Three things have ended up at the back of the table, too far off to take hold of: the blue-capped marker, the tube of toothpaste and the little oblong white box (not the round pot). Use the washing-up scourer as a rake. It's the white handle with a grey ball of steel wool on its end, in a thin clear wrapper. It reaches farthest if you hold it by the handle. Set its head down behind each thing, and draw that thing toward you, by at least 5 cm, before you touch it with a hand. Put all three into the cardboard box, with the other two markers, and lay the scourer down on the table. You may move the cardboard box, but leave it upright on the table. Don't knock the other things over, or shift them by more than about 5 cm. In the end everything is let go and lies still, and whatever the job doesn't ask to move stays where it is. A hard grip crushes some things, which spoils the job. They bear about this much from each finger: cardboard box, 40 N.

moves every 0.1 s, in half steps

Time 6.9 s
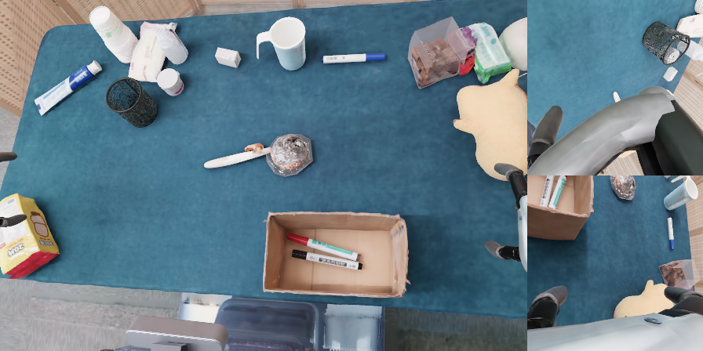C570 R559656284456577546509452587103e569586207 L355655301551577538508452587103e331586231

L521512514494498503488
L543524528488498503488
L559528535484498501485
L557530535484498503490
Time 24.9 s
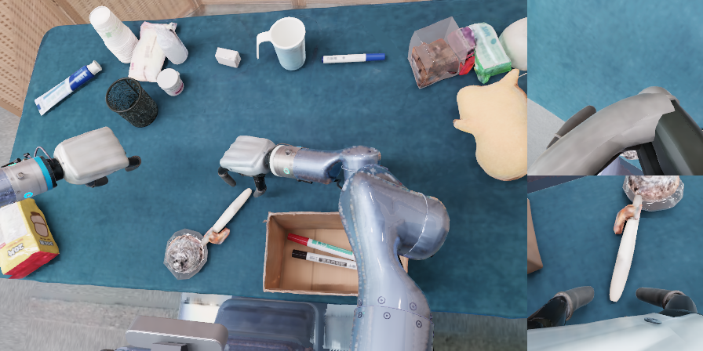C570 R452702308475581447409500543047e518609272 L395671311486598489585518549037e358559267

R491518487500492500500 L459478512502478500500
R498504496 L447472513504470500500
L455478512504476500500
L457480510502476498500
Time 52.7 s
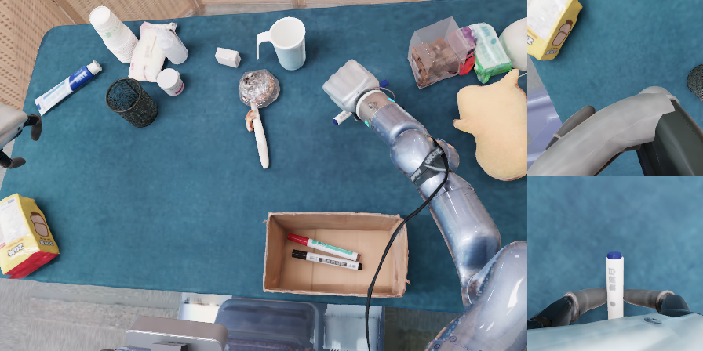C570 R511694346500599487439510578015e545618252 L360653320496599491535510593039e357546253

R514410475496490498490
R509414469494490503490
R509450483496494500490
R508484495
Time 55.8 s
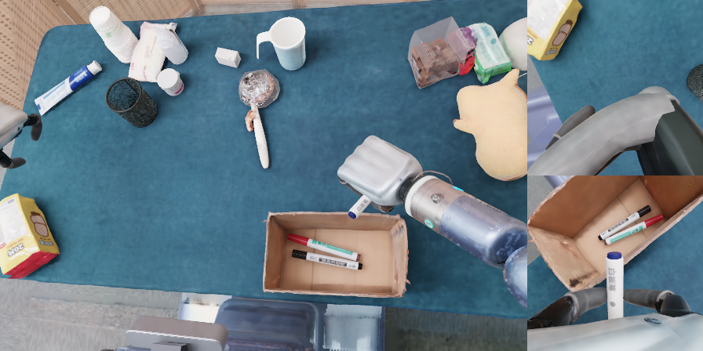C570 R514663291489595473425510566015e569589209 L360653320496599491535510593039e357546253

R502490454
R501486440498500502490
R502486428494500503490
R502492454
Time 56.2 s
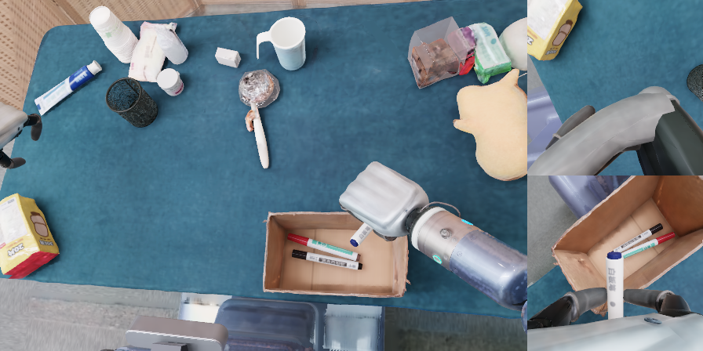C570 R514661279488595471425510565015e568586199 L360653320496599491535510593039e357546253

R498496454496500502490
R497496440
R497498438494500503490
R494512458
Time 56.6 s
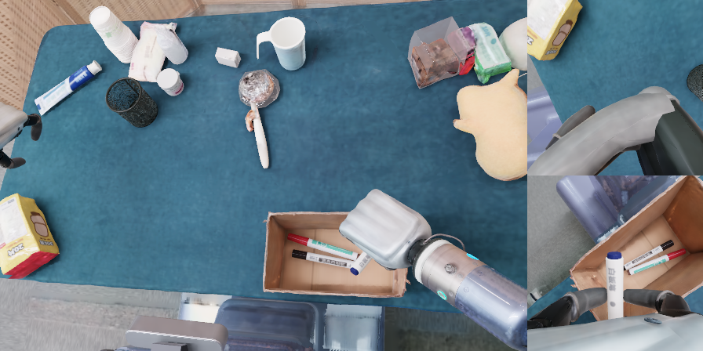C570 R513660269487594468424511565015e566585190 L360653320496599491535510593039e357546253

R489526471
R480548482
R479564494
R482552500
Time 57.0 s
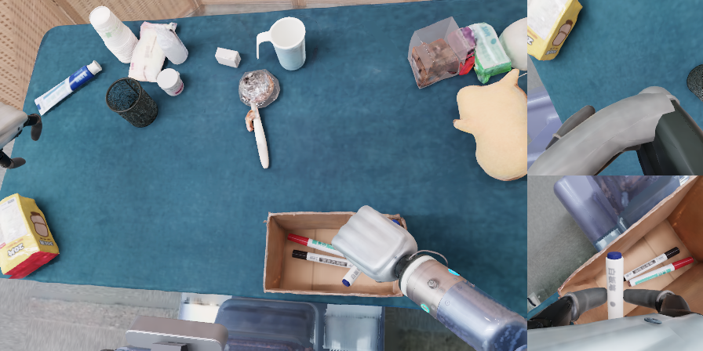C570 R510670265487594468425511565015e565591189 L360653320496599491535510593039e357546253

R482552500
R478564502
R480560500
R480556500
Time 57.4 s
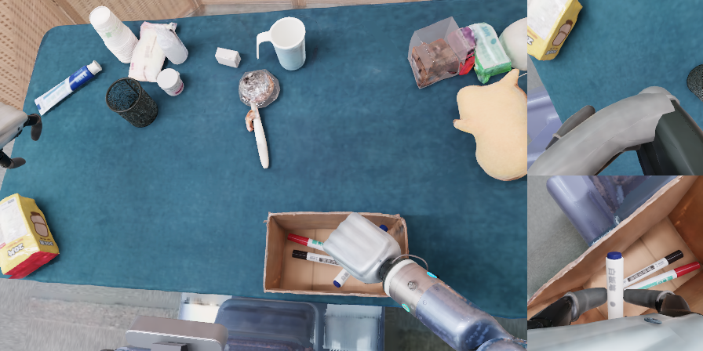C570 R506681265487594468425511565015e566599193 L360653320496599491535510593039e357546253

R480554500
R480548500
R486536501
R490530501
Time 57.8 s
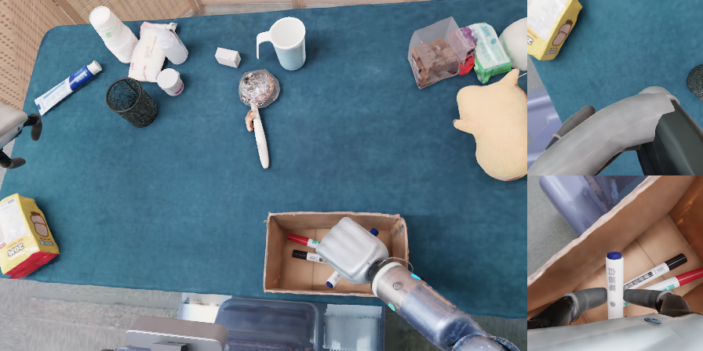C570 R503690265487594468425511565015e565606195 L360653320496599491535510593039e357546253

R490526501
R490522499
R492518499
R494516501
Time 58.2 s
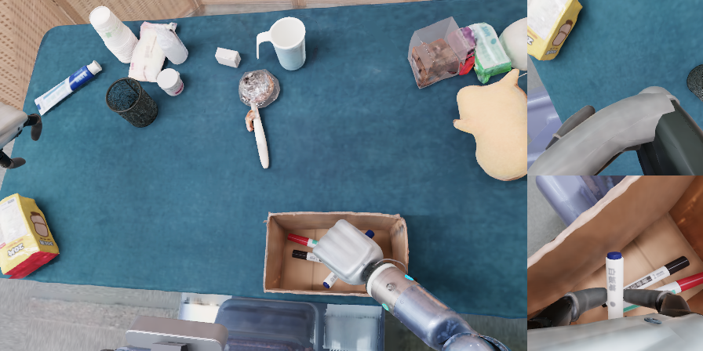C570 R501694265487594468425511565015e564609195 L360653320496599491535510593039e357546253

R496514500
R496514500
R494514499
R496510498
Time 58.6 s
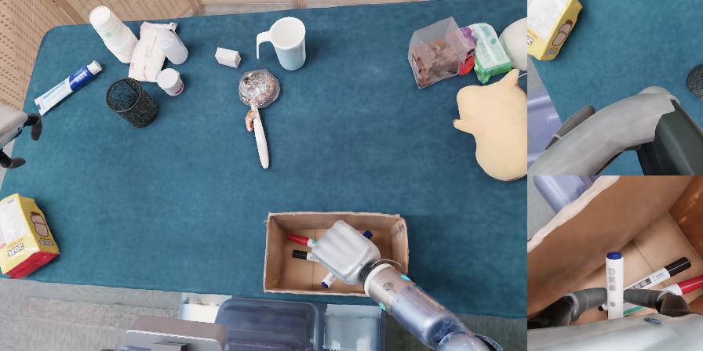C570 R501697265487594468425511565015e563611196 L360653320496599491535510593039e357546253

R498504500
hold
hold
hold
R498502498498500500538 L524512502502506502500
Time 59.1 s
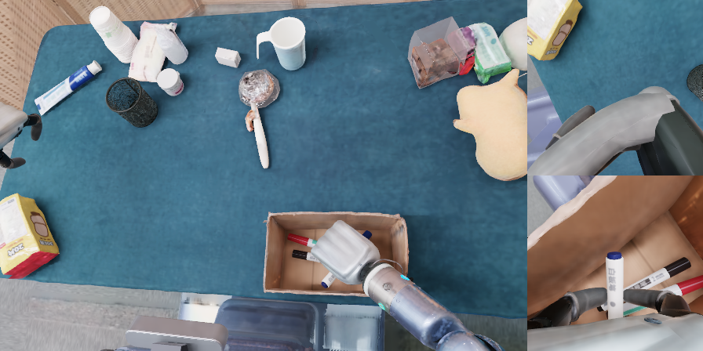C570 R500697265486594468425511565017e563612196 L360653320495599491536510593039e357547254

R498502498498500500538 L549524506504512502500
R502502500500498498524 L571534504504514500500
R502500500500500500506 L569532506506514501500
L569530504506512501500
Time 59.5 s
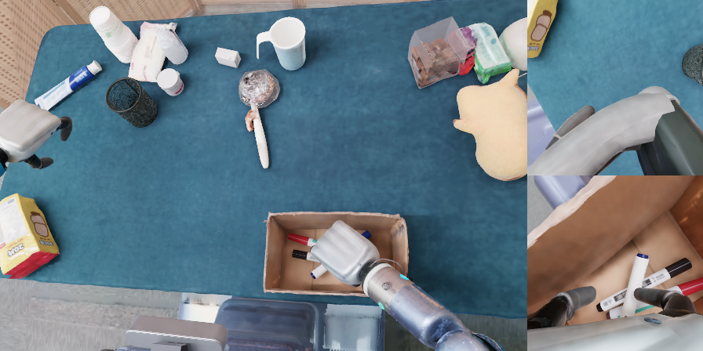C570 R500697265487594468424512564042e563611196 L372659321491600496544508589039e358553261

L567530506506512501500
L571532506506514501500
L569532506506514501500
R504486500 L569532506506514501500
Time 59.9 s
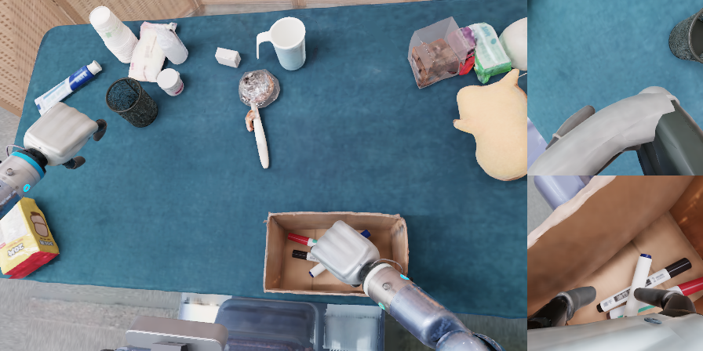C570 R500697265486594467425512565042e564611196 L385665323488599501553505585039e361562271

R508474499 L569532506506514503500
R512468501 L569532506506514503500
R516458501 L569530506506512501500
R520446500 L567530506506512503500
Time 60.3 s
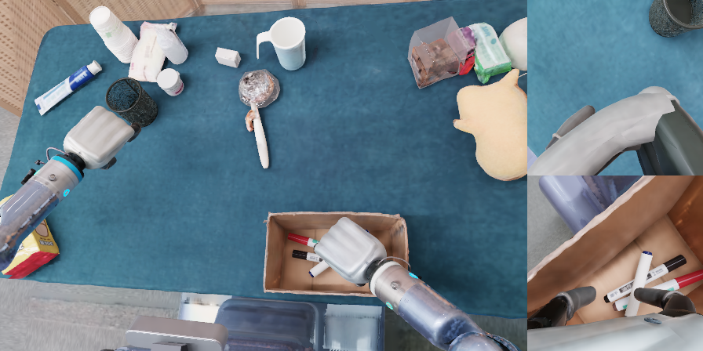C570 R503689265486594467425511565042e565605195 L398672324485599507561503579039e366572279

R522444500 L567530506506514503500
R524440500 L569530506506514503500e528552524
R524436500 L569530506508514503500e530554522
R524436498 L569530504506514501500
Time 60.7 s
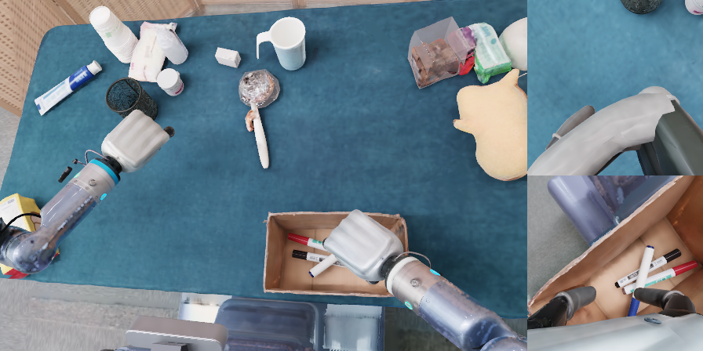C570 R507676266486594468425511565042e566595192 L412678325483598514569501573039e373583284

R522436498 L565532507506514503500
R522436498 L567530506506514503500
R522436500 L567530504506512503500
R537458511502506496500 L569528504508512503500
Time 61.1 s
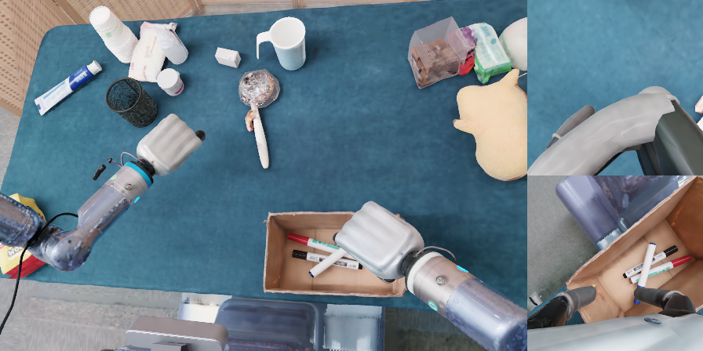C570 R512664267487594468425512565042e565587188 L425684326482596520575500566039e382591287

R550478524505512492500 L569530504508514503500
R557486531507516489500 L569530504506514505500
R559486533507518489500 L566530502506512505500
R563486535509518489500 L570530500506512503500
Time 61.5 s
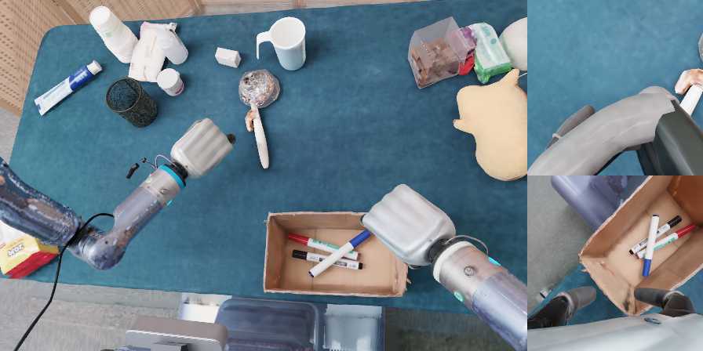C570 R524661273490596474434513574042e564583187 L439690327481594527581500559039e392599288

R563488533509518489500 L568532500506514503500
R563488533509518489500 L568530500506514505500
R565486533509518487500 L568530500506514505500
R565486533509516487500 L568530498506512505500
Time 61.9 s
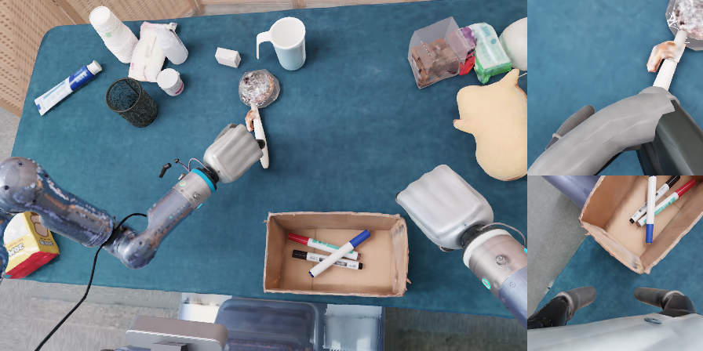C570 R536658279494598481444513582042e563580186 L452696328480592534586500551039e401606286

R565486531507516489500 L560534499508510505500
R563486531507516489500 L554538497508510503500
R557486529509514489500 L546538496506508503500
R536494519505510494500 L530524497504506504500
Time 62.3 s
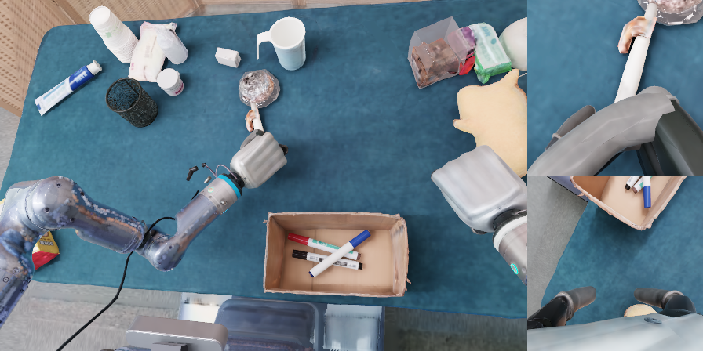C570 R548655285498599486454511588042e563578187 L462703328480590540589500545039e408614282

R531496513504508496500 L514510497
R531494513503506494500
R531494513503506494500
R523496510504506496500
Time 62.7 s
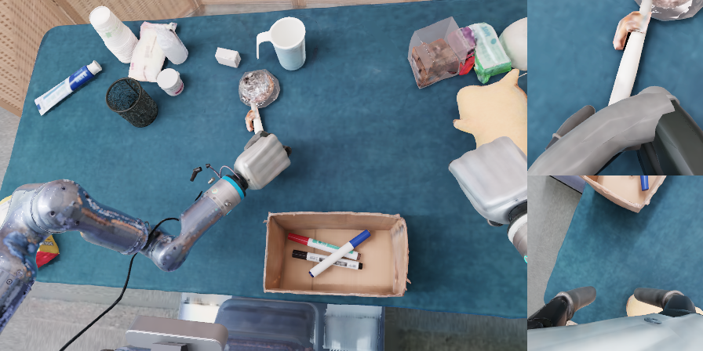C570 R553654288501599489459511591042e564578188 L463704327480589540589500545039e409615281

R519498506502506496500
R514498505
R513496507502502498500
R515498507502502498500
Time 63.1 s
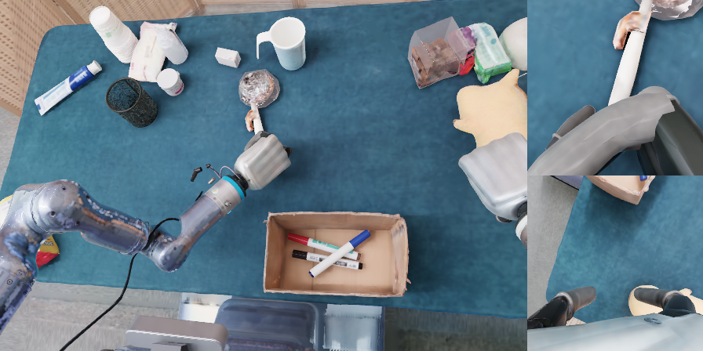C570 R556654289502599490462510592042e564577189 L463704327480589540589500545039e409615281

R513496507502502498500 Le490506501
R512496505502502498500 Le488506501
R508498503
R504498502
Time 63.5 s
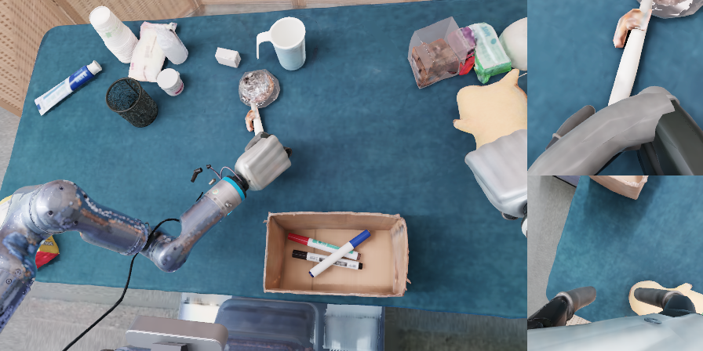C570 R558653290503599490463510592042e564577189 L463704327480589540589500545039e408616281

hold
hold
hold
hold
hold
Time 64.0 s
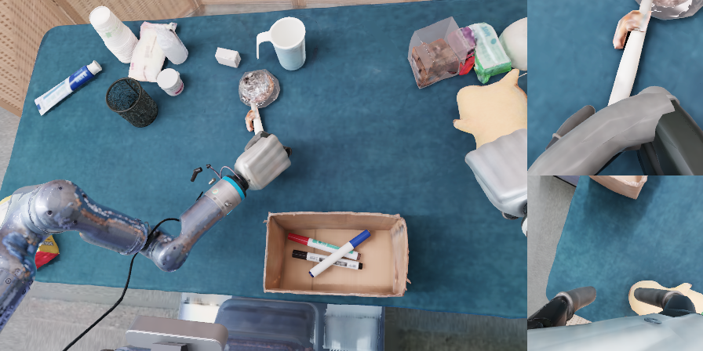C570 R558653290503600490463510592042e564577189 L463704327480589540589500545039e408616281

hold
L500512500500498500500
L502524500
L504532496500498500495
L502532496500500500495
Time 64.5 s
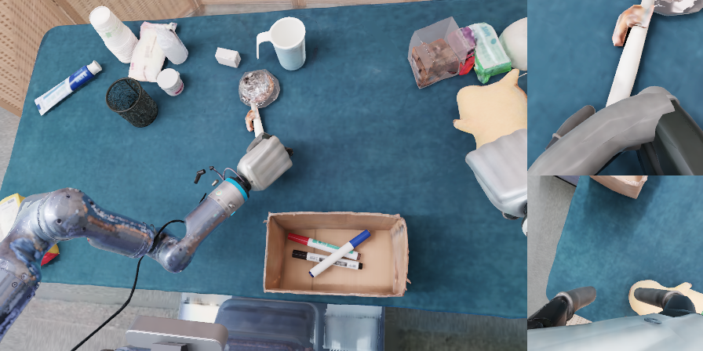C570 R558653290503600490463510592042e564577189 L463708328479589541589500546040e409619279

L500524496498500500486
L500516496498500500487
L502510496500500500486
L500512496500500500492
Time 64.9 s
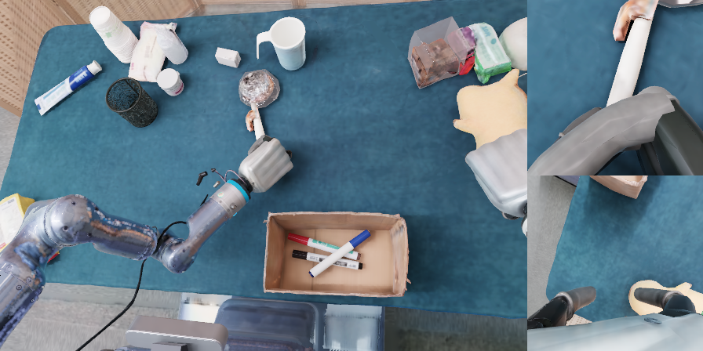C570 R558653290503600491463510592042e564577189 L463710328479589541589500546019e409622278

L500508496500500500484
L500506496498500500486
L499506494498500500487
L499506494498500500487
L499506494498500500487
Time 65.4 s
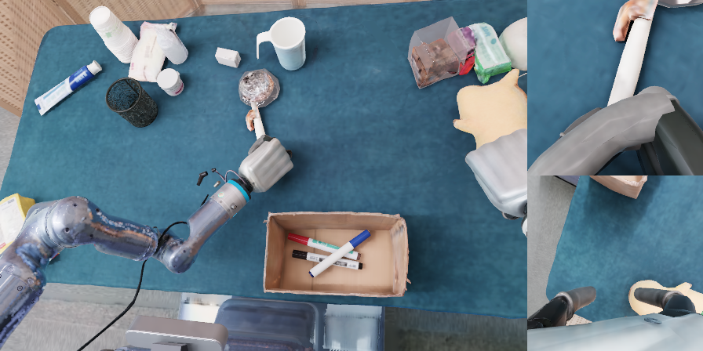C570 R558653290503600491463510592042e564577189 L464710328479589541589499546018e409621278

L499492494490500499490
L499478492484500497490
L500452498475500494490
L502436504469500493490
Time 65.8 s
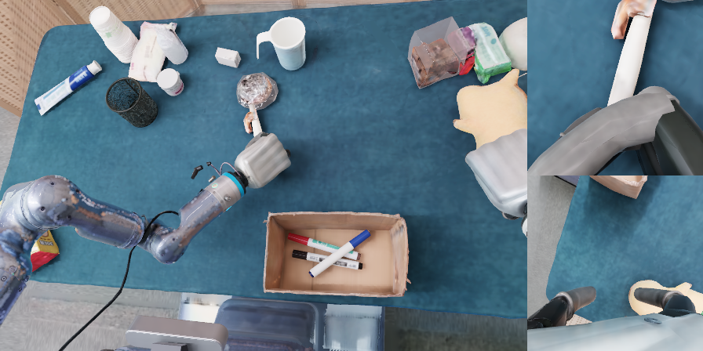C570 R558653290503600491463510592042e564577189 L463705326482595527589504546018e405611283

L501420512467500493490
L501416512465500493490e448388527
L500404518465500491490e441390515
L500398518463500491490
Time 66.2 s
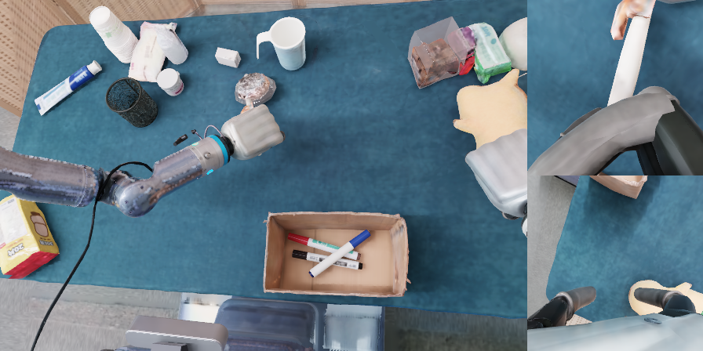C570 R558653290503600491463510592042e564577189 L463688328488599500589511545017e396590289

L497434516482502496490
L501476508
hold
hold
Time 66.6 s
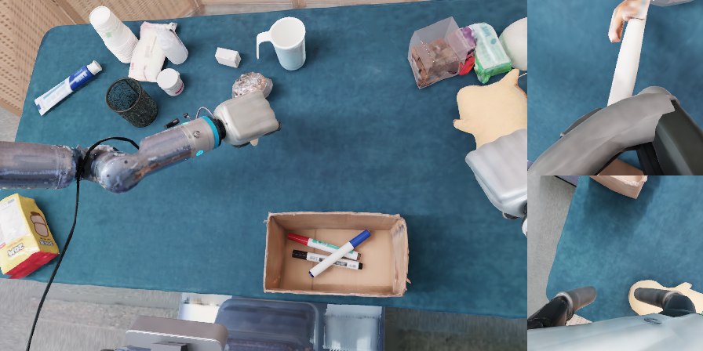C570 R558653290503600491463510592042e564577189 L462683330489599495589512543017e392584288

L504498502
L504498502
L502496502
L502496504
L502496504
L500498502
hold
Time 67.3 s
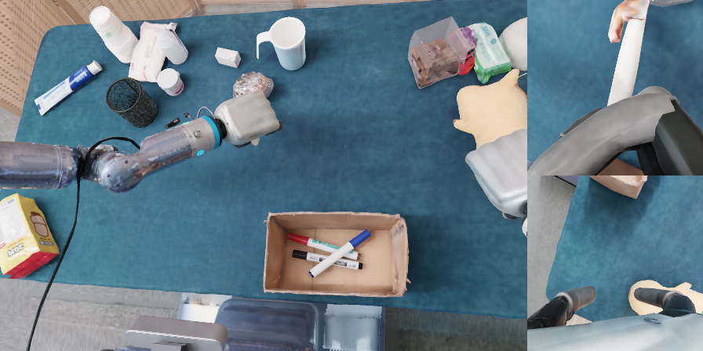C570 R558653290503600491463510592042e564577189 L463683330489599496589512543017e393584288

hold
L490484521504494502490
L479468540506486503490
L481462558508484501490
L485466563506484501490
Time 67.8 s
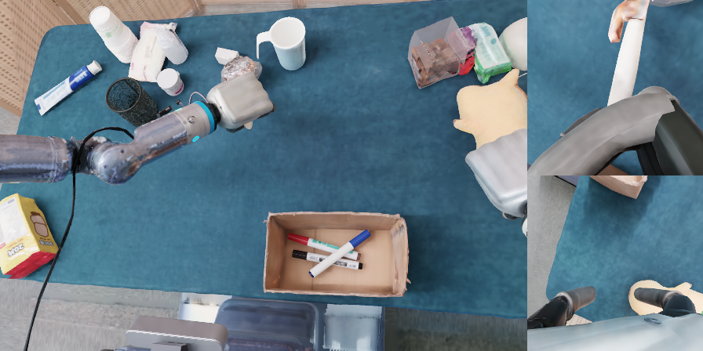C570 R558653290503600491463510592042e564577189 L460677338488599498585511551017e395579288

L485472563506484501490
L494478567506486499490
L500488568504486500490
L504492568504488500490
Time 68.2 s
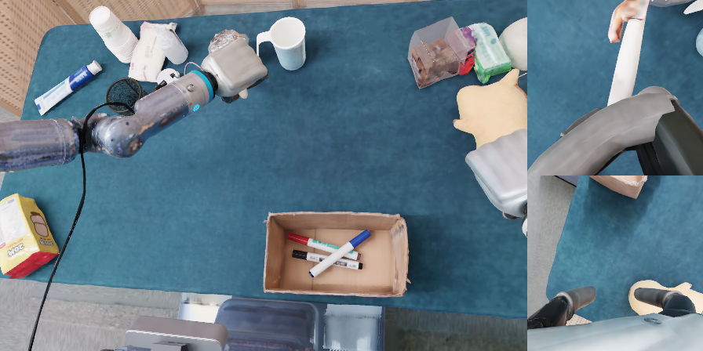C570 R558653290503600491463510592042e564577189 L459672353489599501579508560017e399579288

L511498563504492500490
L513504555502492498490
L516504543500494498490
L513504535500496498490
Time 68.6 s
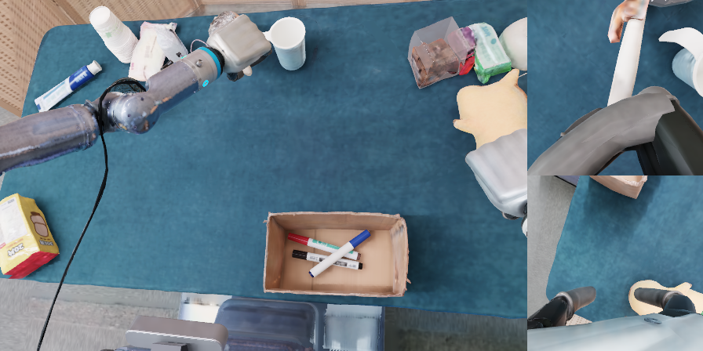C570 R558653290503600491463510592042e564577189 L461672364490599503576506565017e403585288

L510504523
L508508517500498500490
L507510515
L509508513500498498490
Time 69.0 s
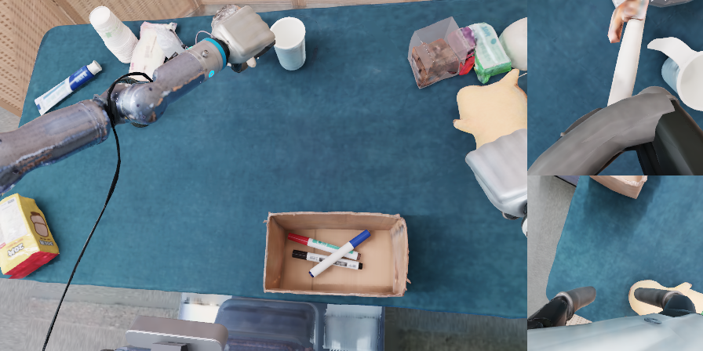C570 R558653290503600491463510592042e564577189 L463673368490599503575505566017e406590288

L507508511
L505510510
L505508510500498500490
L505508510
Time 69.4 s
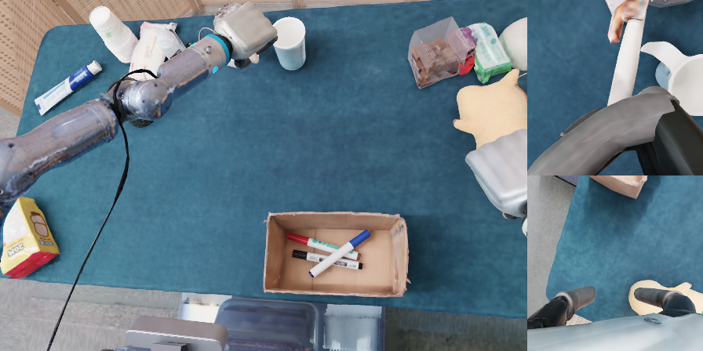C570 R558653290503600491463510592042e564577189 L464674371491600503574504567017e407593287

L504506506
L502506502
L500504498
L500504498
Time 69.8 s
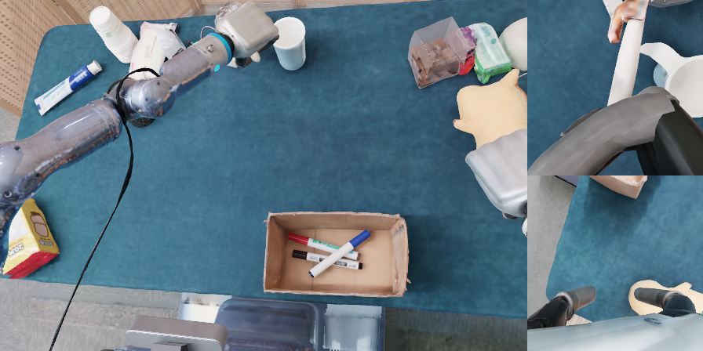C570 R558653290503600491463510592042e564577189 L464674371491600503574504567017e408595287

hold
hold
L500504498
hold
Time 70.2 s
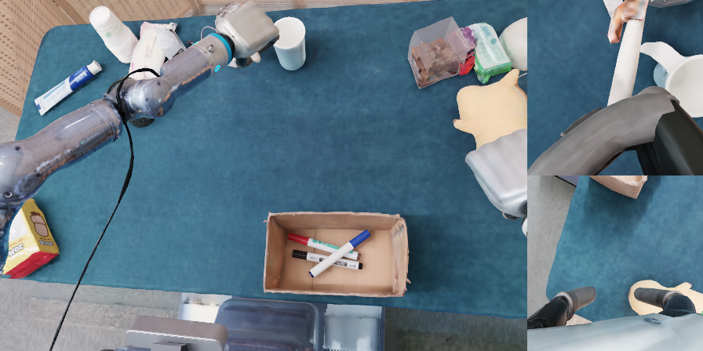C570 R558653290503600491463510592042e564577189 L465674371491600503574504567017e408596287

hold
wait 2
L500522500502502498490
L500544500504504500490
L500560496
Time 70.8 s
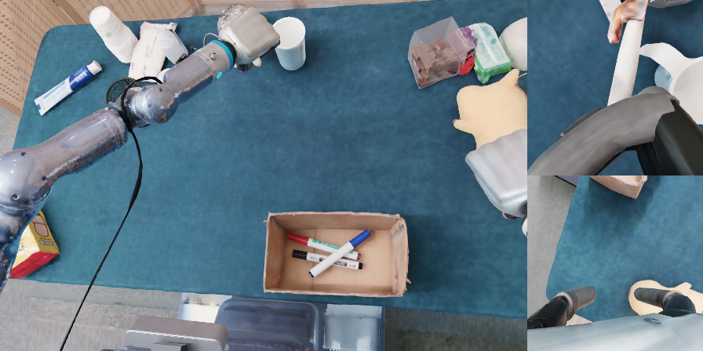C570 R558653290503600491463510592042e564577189 L464680371490599506576503565017e407603286

L502558498
L497544492
L496534482495494492490
L493518485
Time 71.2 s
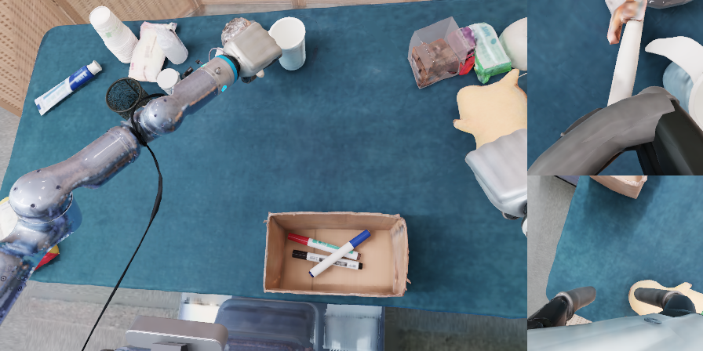C570 R558653290503600491463510592042e564577189 L464688369492600505575503566017e406613283

L492516481
L486506473
L483500463
L476500456
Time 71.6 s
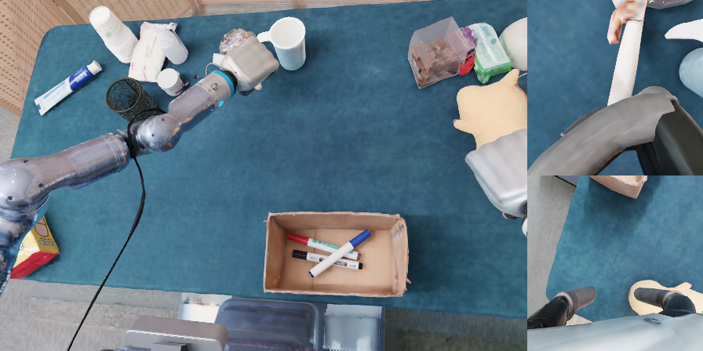C570 R558653290503600491463510592042e564577189 L462690363492600506575502566017e400607286

L476500450
L475500448
L477500448e477468508
L477500448e480470506
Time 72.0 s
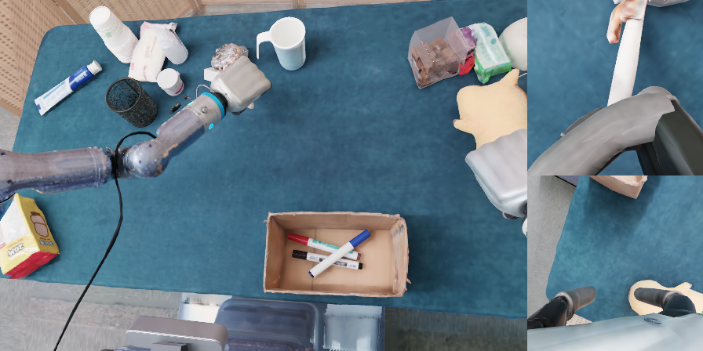C570 R558653290503600491463510592043e564577189 L457690352492600506575502566017e394601288

L475500448
L475500448
L475500448
L478500452
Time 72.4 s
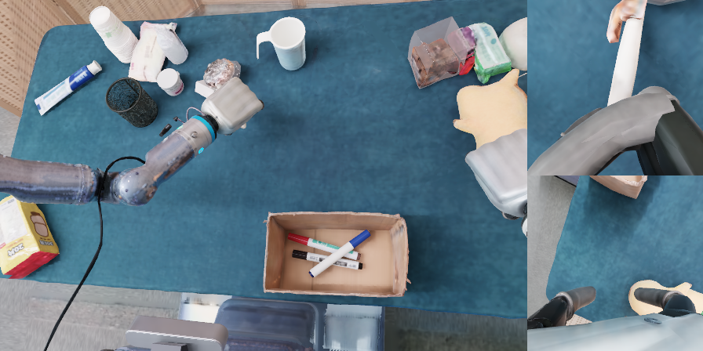C570 R558653290503600491463510592043e564577189 L453690341492600506575502566017e390598288

L478500456
L486488473
L493478489
L498446504
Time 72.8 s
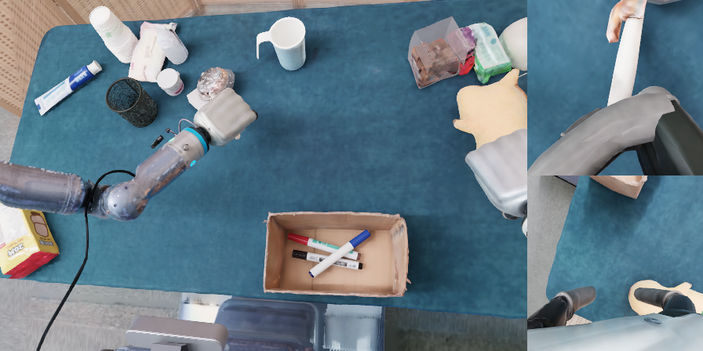C570 R558653290503600491463510592043e564577189 L451687336492600505575503566017e387594288

L503422508
L481412516512502505490
L455418514521504512490
L435442516519502512490
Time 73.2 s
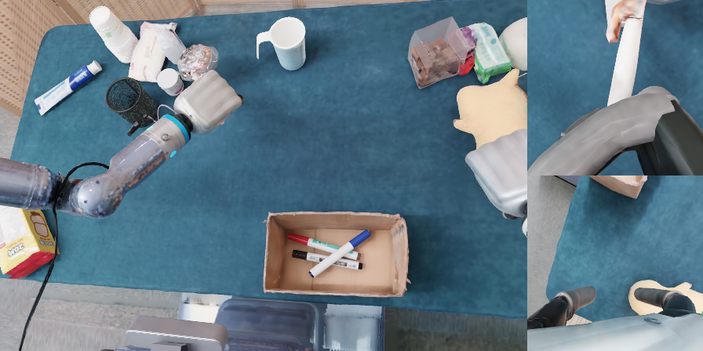C570 R558653290503600491463510592043e564577189 L445671339487598514576501565017e384582287

L435460516513500509490
L429472514509500509490
L457480510506500505490
L455486508504500506490
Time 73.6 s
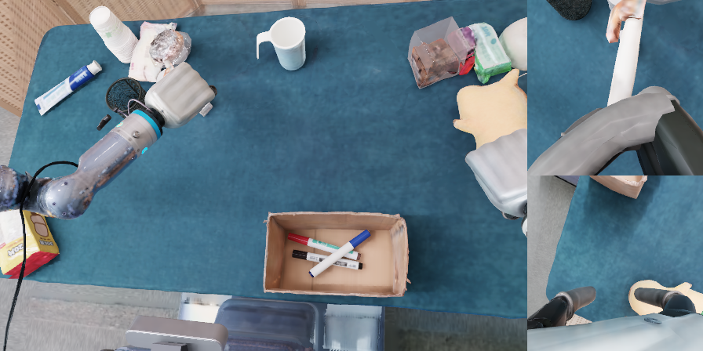C570 R558653290503600491463510592043e564577189 L434666341482596520577501564017e377577285

L443484509505502508490
L423482517505498508490
L453488508
L453492508503500506490
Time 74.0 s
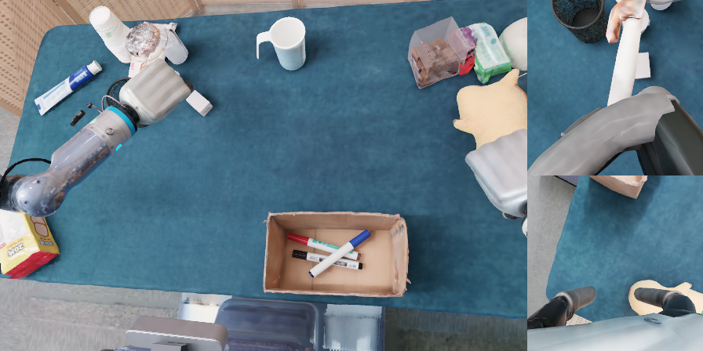C570 R558653290503600491463510592043e564577189 L423663343478595523577502564017e370573281

L443490509503502506490
L423490515503500508490
L451492510e483484485
L451494510501498506490e485484485
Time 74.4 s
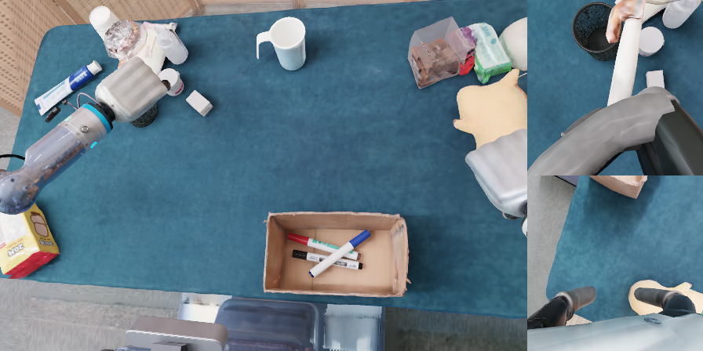C570 R558653290503600491463510592043e564577189 L412662345474594524577505564016e364570277

L441492513503500506490
L423492519503498508490
L451496512501500506490
L453496512501500506490
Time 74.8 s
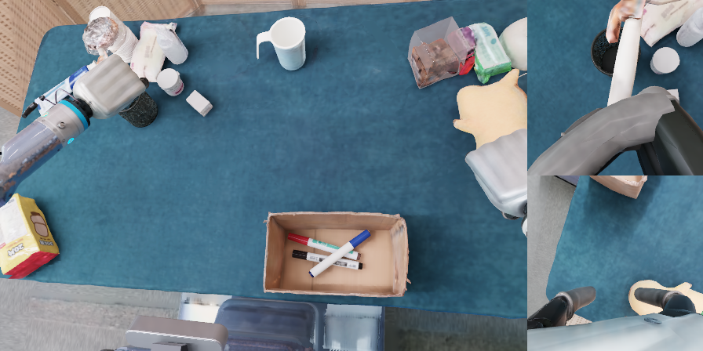C570 R558653290503600491463510592043e564577189 L401661348470592524576508564016e359569273

L439496513501500506490
L421498519501498508490
L451498512501500506490
L453500512501500506490
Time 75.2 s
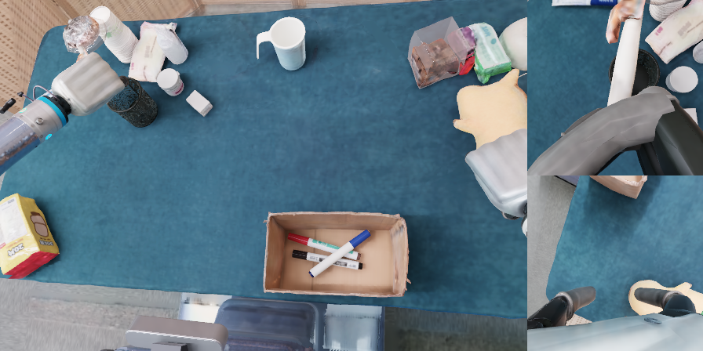C570 R558653290503600491463510592043e564577189 L389661350467591524576511564016e354569270

L441502515499502508490
L421502519499500510490
L449500512501500508490
L451502514501500508490e500500500
